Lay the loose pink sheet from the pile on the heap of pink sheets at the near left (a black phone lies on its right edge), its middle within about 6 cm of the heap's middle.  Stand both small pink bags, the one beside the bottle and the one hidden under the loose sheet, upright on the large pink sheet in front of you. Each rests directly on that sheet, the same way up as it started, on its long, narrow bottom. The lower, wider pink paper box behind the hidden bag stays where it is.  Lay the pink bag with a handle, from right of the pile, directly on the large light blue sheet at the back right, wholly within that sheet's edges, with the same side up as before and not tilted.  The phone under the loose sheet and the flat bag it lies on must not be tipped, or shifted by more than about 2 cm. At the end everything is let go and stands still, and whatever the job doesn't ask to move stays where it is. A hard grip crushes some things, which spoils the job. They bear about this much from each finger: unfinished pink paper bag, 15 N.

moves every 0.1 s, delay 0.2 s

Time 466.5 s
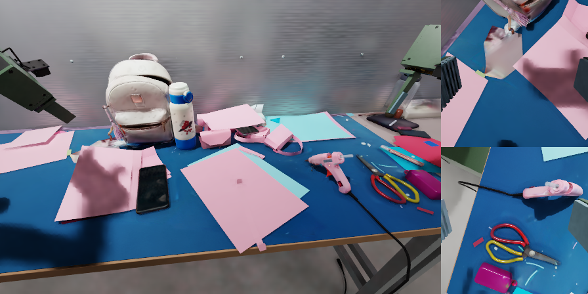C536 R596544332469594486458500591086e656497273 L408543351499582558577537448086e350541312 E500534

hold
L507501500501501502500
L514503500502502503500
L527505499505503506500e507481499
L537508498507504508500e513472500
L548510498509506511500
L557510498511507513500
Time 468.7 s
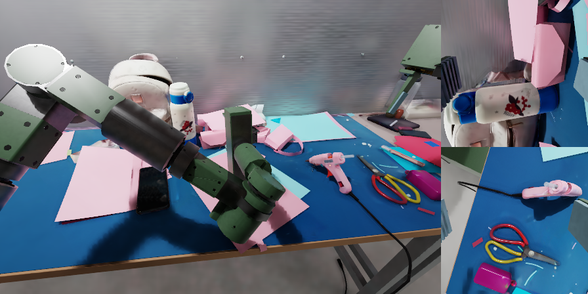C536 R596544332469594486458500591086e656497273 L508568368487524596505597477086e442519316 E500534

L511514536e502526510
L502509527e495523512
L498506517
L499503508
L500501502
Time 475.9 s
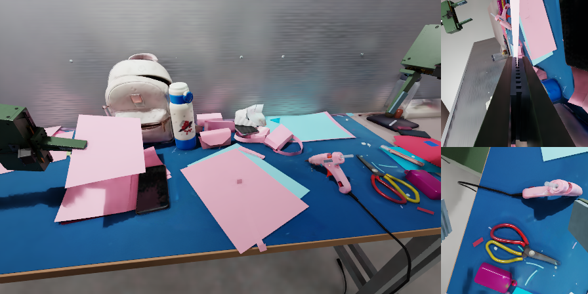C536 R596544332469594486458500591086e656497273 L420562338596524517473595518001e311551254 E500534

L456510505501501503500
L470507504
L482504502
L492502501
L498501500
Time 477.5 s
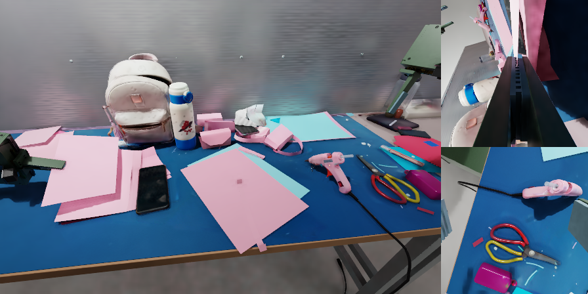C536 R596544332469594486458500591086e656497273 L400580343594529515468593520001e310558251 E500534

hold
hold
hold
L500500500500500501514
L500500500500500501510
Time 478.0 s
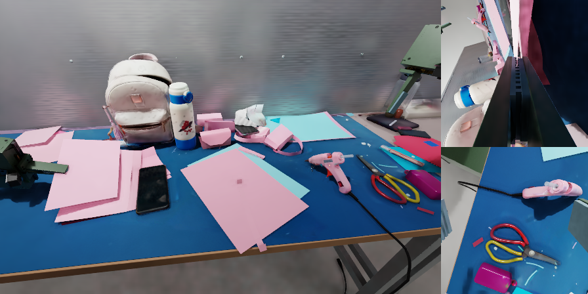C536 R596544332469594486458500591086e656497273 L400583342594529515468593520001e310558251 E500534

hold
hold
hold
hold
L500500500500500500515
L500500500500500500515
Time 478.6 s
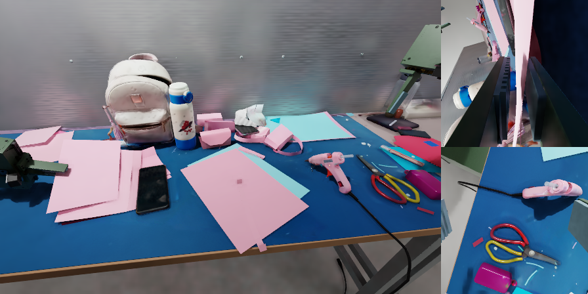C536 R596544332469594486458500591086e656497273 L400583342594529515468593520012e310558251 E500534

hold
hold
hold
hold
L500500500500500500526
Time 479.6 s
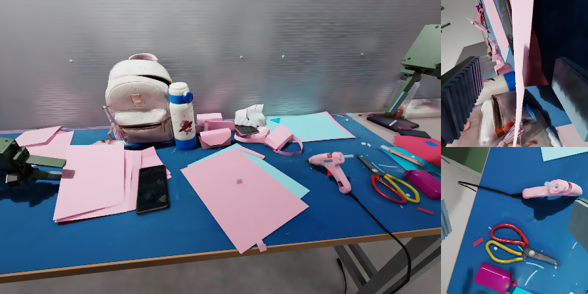C536 R596544332469594486458500591086e656497273 L400583342594530515468593520053e310558251 E500534

L495498499
L489496498
L481493497
L475491496
L480481495499498500500
L487472495498496500500
L494462494497495501500
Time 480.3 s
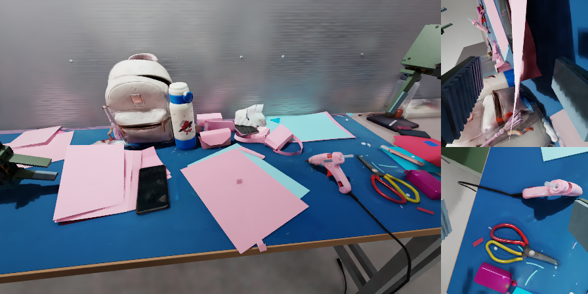C536 R596544332469594486458500591086e656497273 L391580341594530515467593518053e309562248 E500534

L498454494495493501500
L499458495496494501500
L500465495497495501500
L500476496498496501500
L500484498499498501500
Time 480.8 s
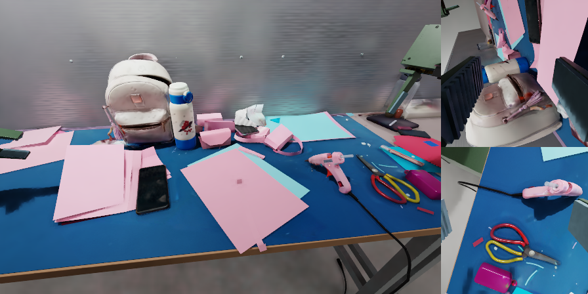C536 R596544332469594486458500591086e656497273 L389559338592532523465593507053e309565244 E500534

L500493499
hold
hold
hold
B504503500
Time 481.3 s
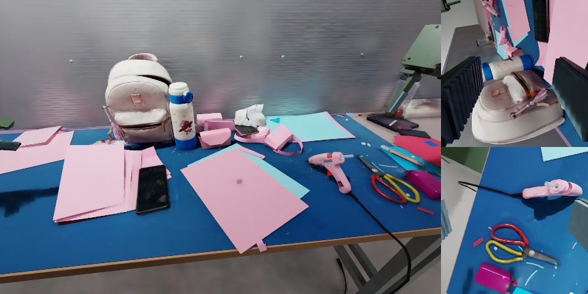C536 R596544332469594486458500591086e656497273 L389554337591534525464593505053e309564245 E500534

B508507500
B512510500
B514512500
B514512500
B514512500
B514512500
B515513500
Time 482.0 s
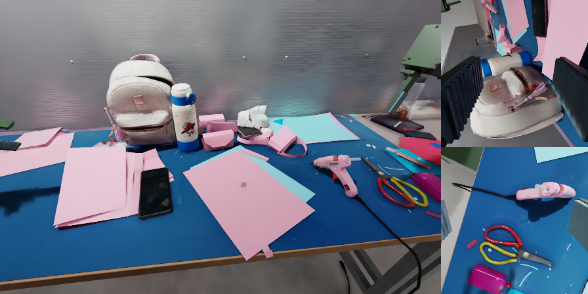C535 R595543336469594485457500590086e655496278 L387553338590534526464593505053e309563245 E500534

B515513500
B515513500
B515513500
B515513500
B515512500
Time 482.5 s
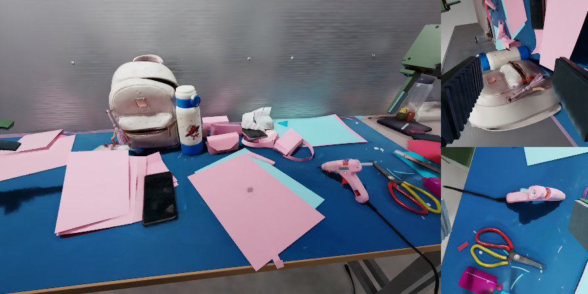C534 R595541336469594485458500591086e656494276 L388551339591534525464593505053e309561246 E500534

B514512500
B514512500
B514513500
B515513500
B515513500
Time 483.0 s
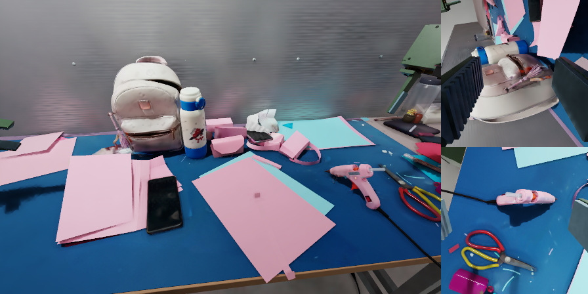C535 R596545335469594485458500591086e656497276 L389554339591534525464593505053e309564246 E500534

B515513500
B515512500
B515512500
B514512500
B514513500
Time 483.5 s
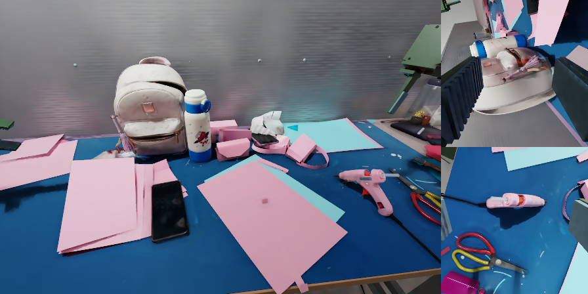C535 R597544333469594486458500591086e657497273 L390554337591534525464593505053e310564245 E500534

B514513500
B515513500
B515513500
B515512500
B515512500
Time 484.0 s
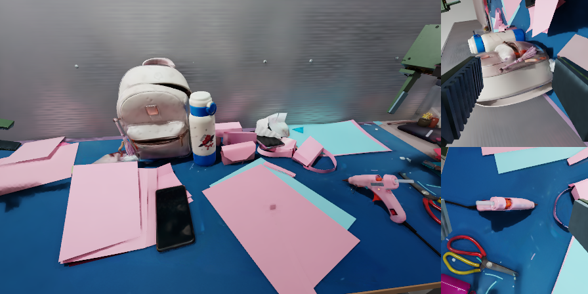C534 R596541335469594485457500591086e657494276 L389551338590534526464593505053e310561245 E500534

B515512500
B514513500
B514513500
B514513500
B515513500
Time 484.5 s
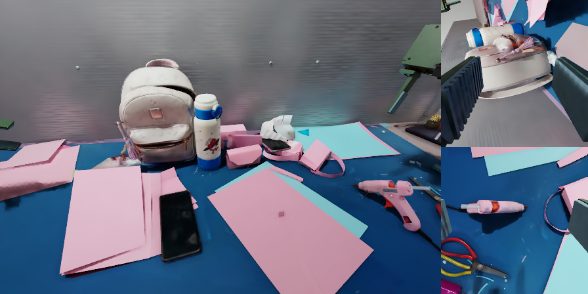C534 R597542335469594485457500590086e657495276 L390551337590534526464593505053e311561244 E500534

B515512500
B515512500
B515512500
B514513500
B514513500
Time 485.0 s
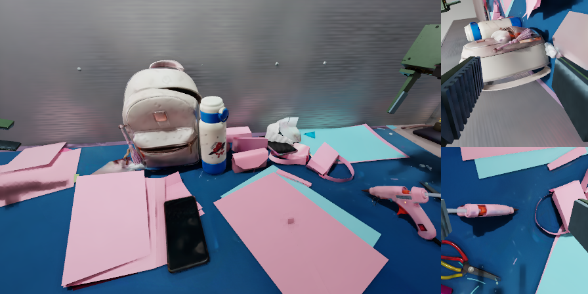C535 R597544336469594485457500591086e658497276 L390554338590534526464593505053e311564245 E500534

B514513500
B511509500
B508506500
B504503500
hold
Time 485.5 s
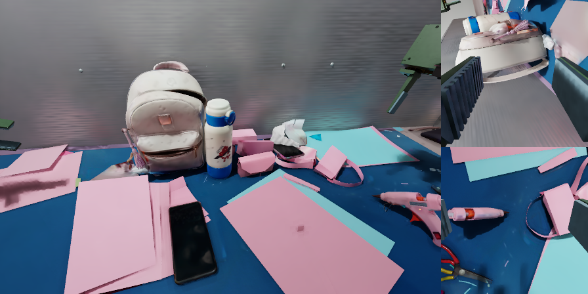C535 R596543336469594485457500590086e657496277 L388553338590534526464593505053e310563244 E500534

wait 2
R498505505501498499500
R496510510501496499500
R491520519501493498500
R487529526501490497500
R483537533501487497500
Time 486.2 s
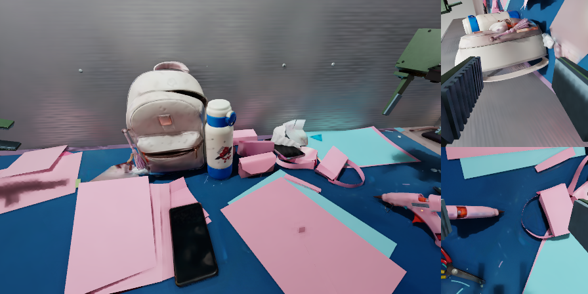C535 R595546339471594485453500588086e655497280 L389553338590534526464593505053e310563244 E500534

R481542538502486497500
R482539534502488497495
R485533529501489497495
R489522520500492498500e484513524
R493514512500495499500e492510515
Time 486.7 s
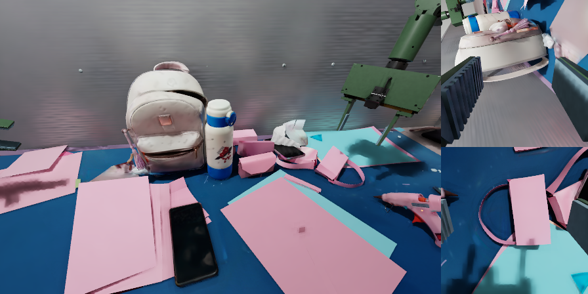C535 R586565357480596483434500575083e644502298 L389553337590534526464593505053e310563244 E500534

R497508505
R499502501
hold
hold
R501505500500500500495
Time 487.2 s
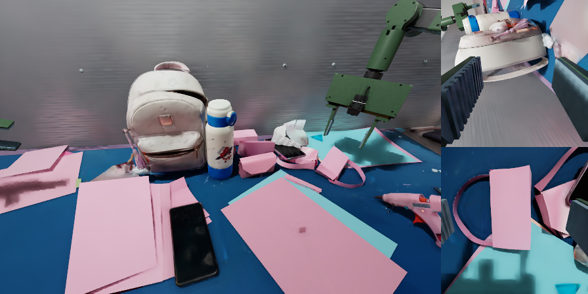C535 R583571361482597482429500570082e639505305 L389553337590534526464593505053e310563244 E500534

R501510501500500500495
R502521502500500500493
R504529503500500500493
R505531503500499500491
R504531502500499500493
R502525501500500500494
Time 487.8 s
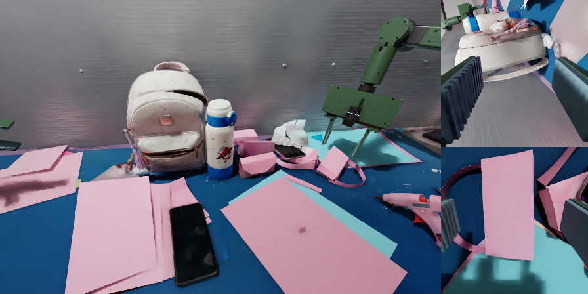C535 R583580363482597482429500570072e641509306 L389553337590534526464593505053e310563244 E500534

R501519501500500500495
R501515500500500500495
R501513500
R500506500
hold
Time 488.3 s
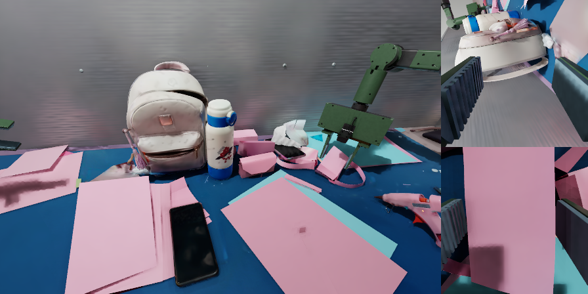C535 R584592363482597482428500570063e643513308 L389553337590534526464593505053e310563244 E500534

hold
hold
R500500500500500500495
R500500500500500500495
R500500500500500500491
R500500500500500500491
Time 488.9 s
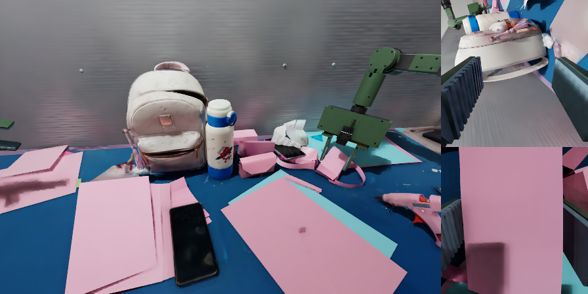C535 R584593363482597482428500570059e643514308 L389553337590534526464593505053e310563244 E500534

R500500500500500500491
R500500500500500500491
R500499500500500500491
R500500500500500500491
R500500500500500500495
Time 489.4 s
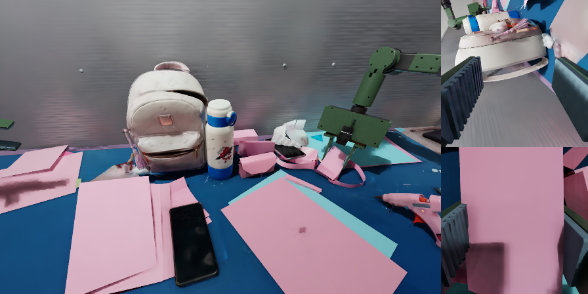C535 R584593363482597482428500570048e643514308 L389553337590534526464593505053e310563244 E500534

R500500500500500500495
R499494499500500500495
R498487498500500500505
R499478499
R499471500
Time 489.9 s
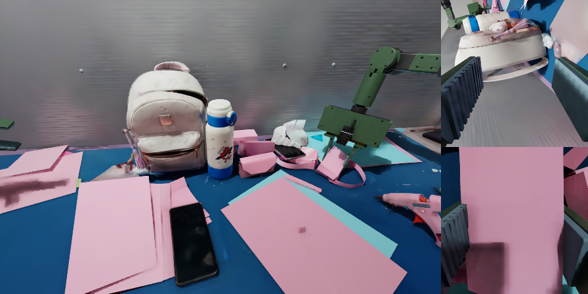C535 R585592363483597482428500569048e643513308 L389553337590534526464593505053e310563244 E500534

R499477500
R500485500
R500493500
R500498500
hold
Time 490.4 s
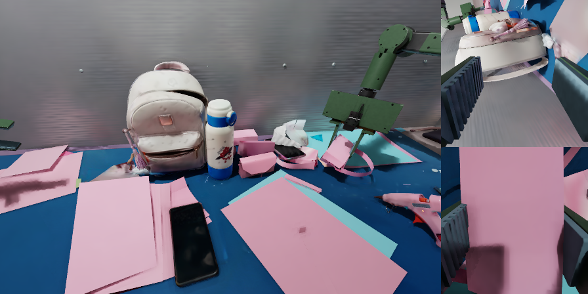C535 R585582363483597482429500570048e642510306 L389553337590534526464593505053e310563244 E500534

hold
R502499502500504500500
R504499503500508500500
R509499506500516500500
R513499509500522500500
R517499512500529500500
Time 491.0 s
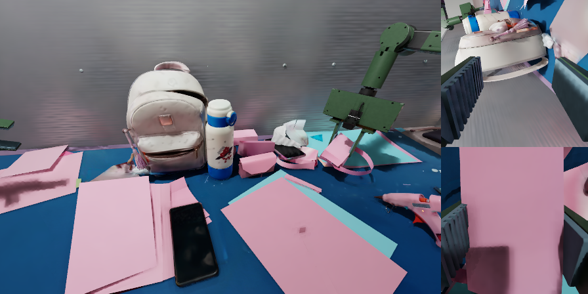C535 R585581363481597483435501576048e643509305 L389553337590534526464593505053e310563244 E500534

R520499514500535500500
R522499515501537500500
R523498516501539500500
R524498516500539501500
R524498516500539501500
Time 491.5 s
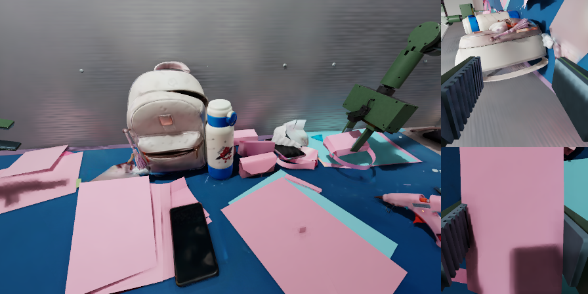C535 R596581371476597498493500600048e649507298 L389553337590534526464593505053e310563244 E500534

R523498516501539500500
R523498516501539499500
R524498515500539500500
R524498515500539500500e498493495
R523499515501537500500e496493498
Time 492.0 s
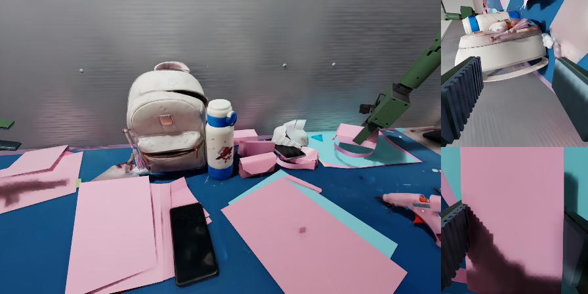C535 R609580380480597517565500576048e652503291 L389553337590534526464593505053e310563244 E500534

R521499514501536500500
R517500511500529499500
R511500508500523499500
R510503507500512500500
R510506507
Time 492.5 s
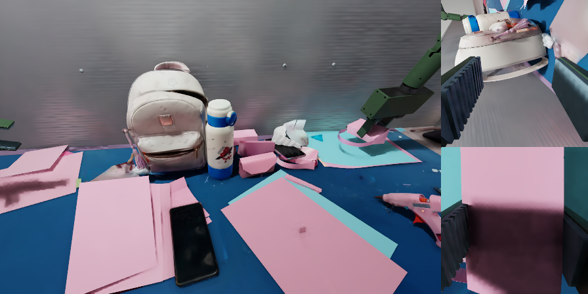C535 R619580386495597525598500520048e649498290 L389553337590534526464593505053e310563244 E500534

R506505504
R501502500
hold
hold
R500507501
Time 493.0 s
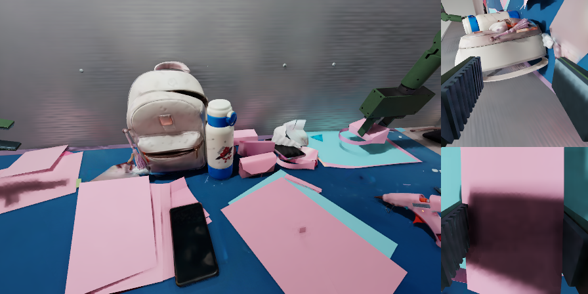C535 R622581389497597526599499514048e647499292 L389553337590534526464593505053e310563244 E500534

R500514500
R500520499
R500523500
R500518500
R500512500
R501506500
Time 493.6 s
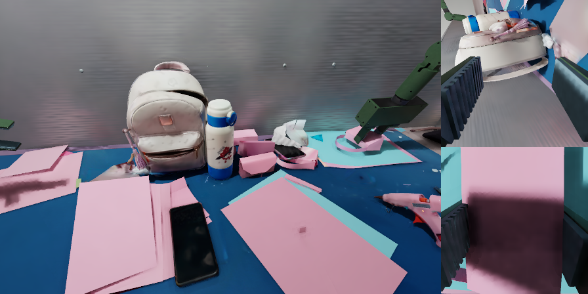C535 R622589389497596526599499515048e648501293 L389553337590534526464593505053e310563244 E500534

hold
hold
hold
hold
R500500500500500500525
R500500500500500500525
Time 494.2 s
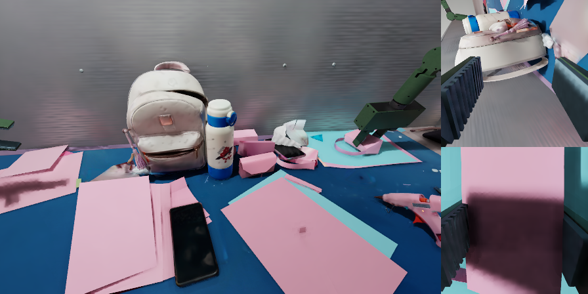C535 R622592389497596526599499515048e649502294 L389553337590534526464593505053e310563244 E500534

R500500500500500500511
hold
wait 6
R500492500
R500485500
R499472498
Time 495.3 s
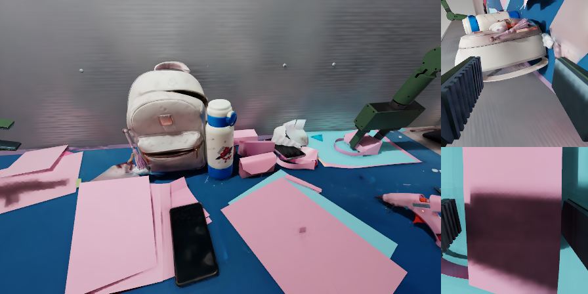C535 R622592389497597526599499515072e649501293 L389553337590534526464593505053e310563244 E500534

R500460498
R488454494501493500500
R475453490501487500500
R458468484502478501500
R444485478502469501500
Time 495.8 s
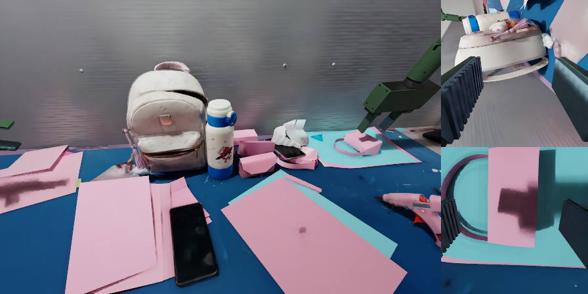C535 R620574387495596526598499521072e648497290 L389553337590534526464593505053e310563244 E500534

R441489478502468501500
R442491478502468500500
R442492479503467501500
R441494479503467501500e495506512
R439496480502469501500
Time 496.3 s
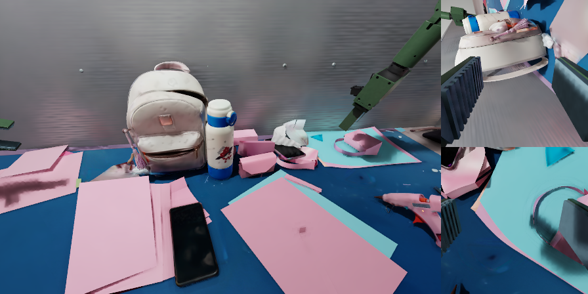C535 R590565376480595523571498571072e646494288 L389553337590534526464593505053e310563244 E500534

R438498482502470501500
R439502483502471500500
R438504484501472500500
R439507485501472500494
R439508486502471501494
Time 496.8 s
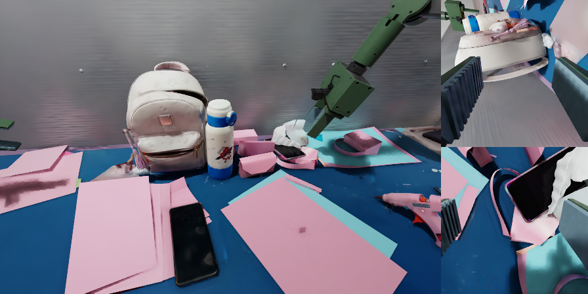C535 R557564365469594512519494598072e637497297 L389553337590534526464593505053e310563244 E500534

R448507488501476501500
R456506490501480500500
R470504493501486500500
R481503495500492500500
R491502497500496500500
